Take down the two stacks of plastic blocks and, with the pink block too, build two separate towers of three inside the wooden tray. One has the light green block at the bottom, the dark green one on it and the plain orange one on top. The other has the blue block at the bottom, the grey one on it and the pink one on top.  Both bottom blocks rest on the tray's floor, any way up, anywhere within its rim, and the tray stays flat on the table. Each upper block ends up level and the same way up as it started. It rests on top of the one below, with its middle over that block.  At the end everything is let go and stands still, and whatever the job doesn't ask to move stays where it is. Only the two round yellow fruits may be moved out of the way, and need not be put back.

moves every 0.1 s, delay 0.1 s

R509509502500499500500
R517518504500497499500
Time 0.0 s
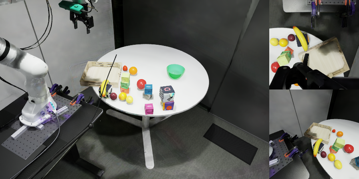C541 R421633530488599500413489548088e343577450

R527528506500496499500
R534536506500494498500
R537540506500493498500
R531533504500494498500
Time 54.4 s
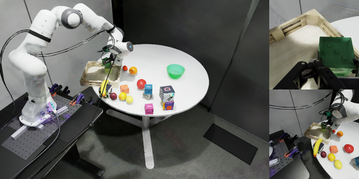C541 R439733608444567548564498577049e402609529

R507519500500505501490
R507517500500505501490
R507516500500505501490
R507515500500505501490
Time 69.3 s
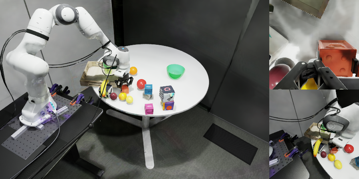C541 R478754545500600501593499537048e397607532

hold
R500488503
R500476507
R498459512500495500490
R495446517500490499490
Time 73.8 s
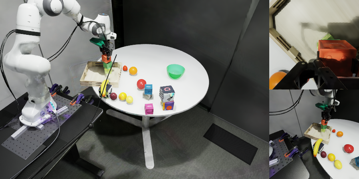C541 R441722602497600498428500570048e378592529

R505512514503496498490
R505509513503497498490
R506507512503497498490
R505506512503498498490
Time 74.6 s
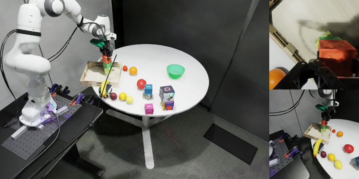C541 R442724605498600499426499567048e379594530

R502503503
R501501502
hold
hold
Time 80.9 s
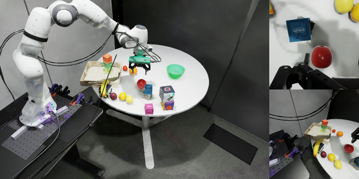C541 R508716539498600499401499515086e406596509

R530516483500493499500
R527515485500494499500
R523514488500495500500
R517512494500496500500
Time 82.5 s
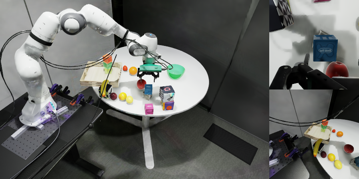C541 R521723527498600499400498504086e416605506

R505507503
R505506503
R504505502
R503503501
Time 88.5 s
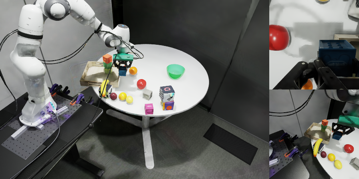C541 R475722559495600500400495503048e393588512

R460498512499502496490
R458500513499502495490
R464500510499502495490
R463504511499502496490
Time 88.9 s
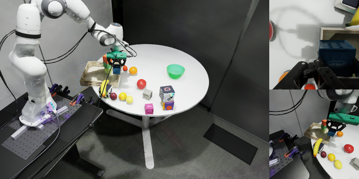C541 R464723566495600500400495503048e389586512

R463508511499502496490
R461512513499502496490
R468511510499502495490
R471518509500502495490
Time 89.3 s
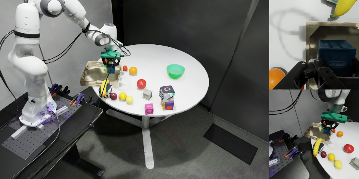C541 R453726571495600499400495504048e386586514

R475525507500502495490
R475533507500502496490
R480530505499502496490
R486533504500502496490
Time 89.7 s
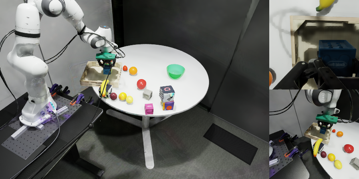C541 R445732575496600499400496503048e385587517

R493533502500502496490
R496531500500502497490
R498529499500502497490
R499524501501502497490
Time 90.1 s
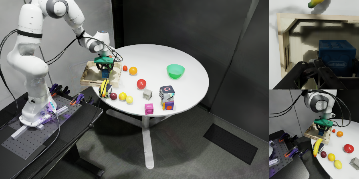C541 R442741576497600498400497503048e387591522

R500519503502503497490
R501515504502503498490
R502511504502503498490
R503510503501503498490
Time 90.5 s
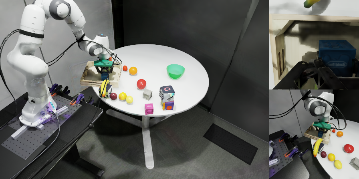C541 R441747575497600498400497503048e388594525

R503510503501502498490
R503511503501502498490
R503511503502502497490
R503508502502503497490
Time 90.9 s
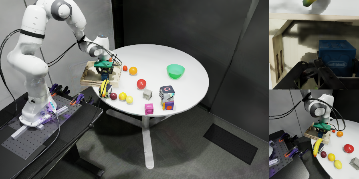C541 R441750576497600497400497503048e389596526

R503505502502503498490
R503503502502503498490
R503501502502502498490
R503501502501502498490
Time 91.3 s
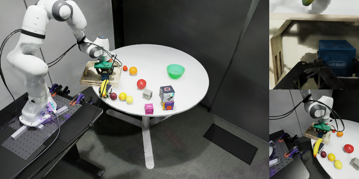C541 R441751576497600498400497503048e390597527

hold
hold
hold
hold
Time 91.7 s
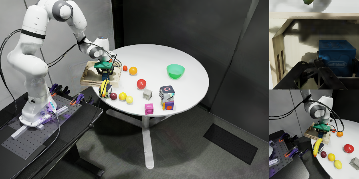C541 R442751576498600499400498505048e390597527

hold
hold
hold
R499499499500499499524
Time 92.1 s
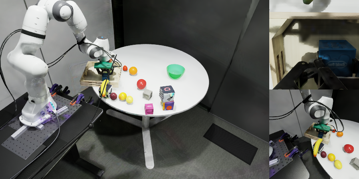C541 R442751576498600499400498505048e390597527

R499499499500500499524
R499499498500500499524
R499499497500500500516
R499499497500499500507
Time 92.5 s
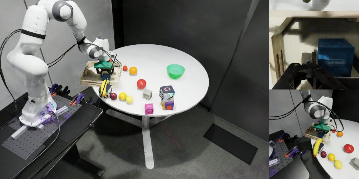C541 R441751577499600500400499505069e390597527

R500499497
R500499498
R501498498
R501498499
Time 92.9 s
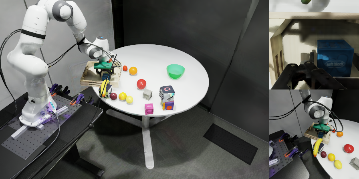C541 R441752576499600499400499505072e390597527

R501498499
R501498499
R501498499
R500486499500500500514
R500474499500500500514
R515462490499502500511
R529454478499505501500
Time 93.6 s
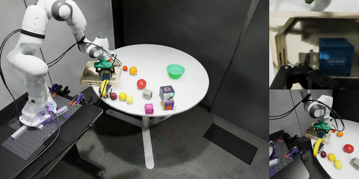C541 R443749577500600500400500505086e389595525

R538461471498507502494
R540471468499508502494
R539483470499507502500
R529492479498505502500
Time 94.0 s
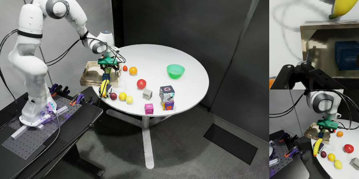C541 R454737569501600501401501512080e389590518

R529496483498505503500
R532497485498505503500
R538497483499506503500
R534499486499505502500
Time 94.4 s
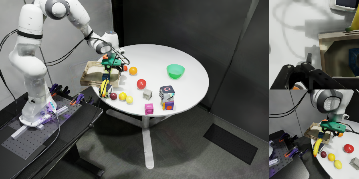C541 R463734561501600500402501518080e391589515

R536501485499505503500
R538504486499505503500
R541504485499506503500
R536505489500505503500
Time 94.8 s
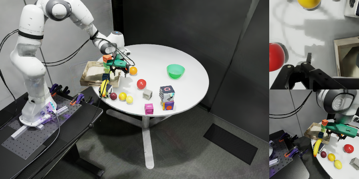C541 R473732554501600500403501524080e395590513

R537506489500506503500
R538507489500506503500
R542507487501507503500
R536508491501506503500
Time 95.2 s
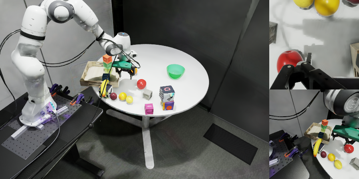C541 R484732548502600499405502530080e399592512

R538508490501506503500
R539509490501506504500
R542509489501506504500
R537509492501505503500
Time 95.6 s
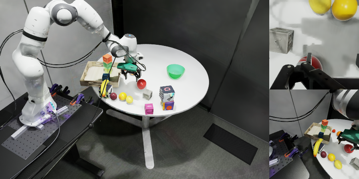C541 R494731541502600498407502537080e404595511

R538510491501505503500
R539511491502506503500
R541512491502506503500
R537512493502505503500
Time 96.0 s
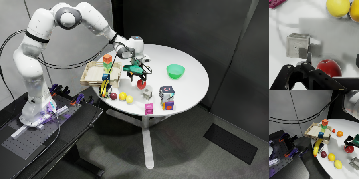C541 R505732534502600498409502542080e409600509

R534514495502504503500
R528515499502503503500
R524515502502503503500
R521515504502502503500
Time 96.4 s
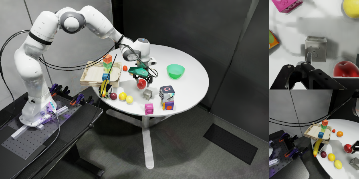C541 R514733529502600498412502547080e414604508

R518514505502502503500
R515513506502501503500
R513512507502501503500
R511511508502501503500
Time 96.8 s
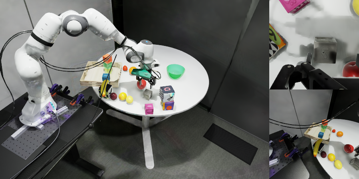C541 R519735527501600498413502549080e417608508

R511511508502501503500
R510511507502501503500
R508510508502501503500
R505510510502500503500
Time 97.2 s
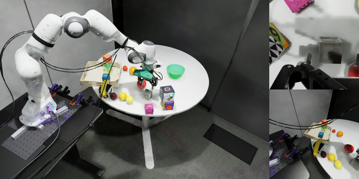C541 R521735525501600498413502550080e419610507

R503509511502500503500
R502509512502500503500
R501508512502500503500
R501508512502500503500
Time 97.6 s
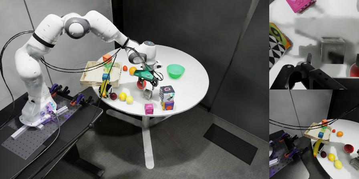C541 R522736525501600498414502550080e419611507

R502507510
R502505508
R502503504
hold
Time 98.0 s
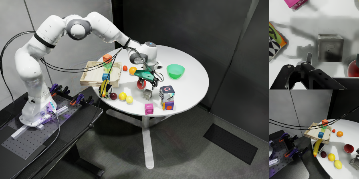C541 R522738528499600500414499550080e420613508

hold
R499498498
R499498498
R498498499
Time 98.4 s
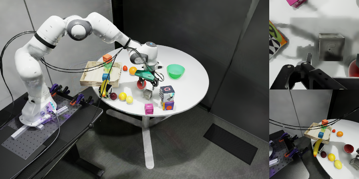C541 R523738528499600500413499550080e421614509

R498498500
R498498500
R498498500
R498498500
R498498500
R498498500
R498498500
R498499500
R498499500
R498500500
R498500500
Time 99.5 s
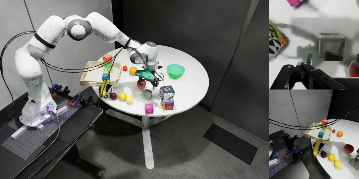C541 R523738528499600500413499550080e421614509

R498501500
R497506500
R497511500
R497519500
R499526501
R503524502
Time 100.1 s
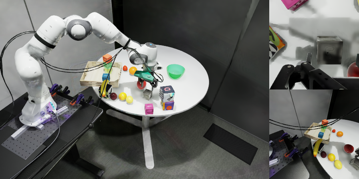C541 R521740527497600499414498550080e421614509

R506523503
R509520503
R510519503501500497500
R511519503501500497500
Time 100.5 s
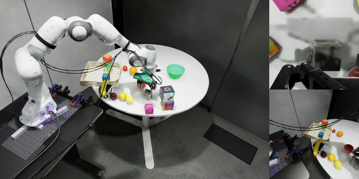C541 R519744527496600499414497550080e421616510

R511519503501500497500
R512520503501500497500
R512519503501500497500
R513519503501500497500
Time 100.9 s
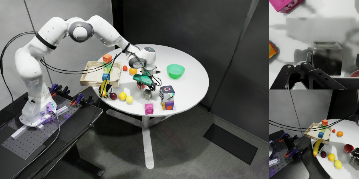C541 R518747527496600498414497550080e422618510

R514517503501500497500
R514517504502500497500
R515517504502500497500
R515515504502500497500
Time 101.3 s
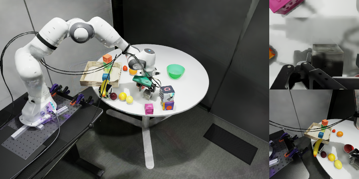C541 R518750527496600498414497550080e422619510

R516513504502500497500
R516511504502499496500
R516510504502499496500
R515509504502500497500
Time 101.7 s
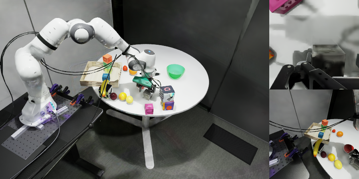C541 R518751527496600498413497550080e423620510

R514509504501500497500
R512508503
R509507502
R505504501
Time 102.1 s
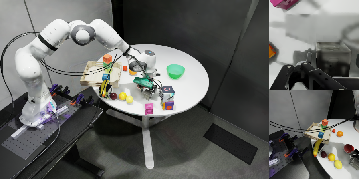C541 R521753528498600499413499550080e424622510

R502501501
hold
R499497500
R498498500
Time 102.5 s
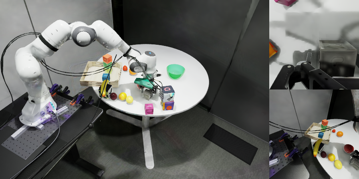C541 R522754528499600500413499550080e425623510

R498498499
R497498499
R497498499
R497498499
R497498499
R497498499
R497498499
R497499499
R497499499
R497499499
R497499499
R497499499
R498499500
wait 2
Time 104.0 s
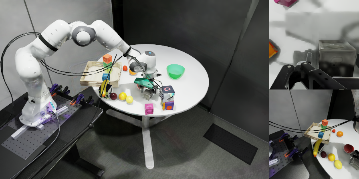C541 R522754528499600500413499550080e425623510

hold
hold
R500500500500500500460
R500500500500500500460
R500500500500500500460
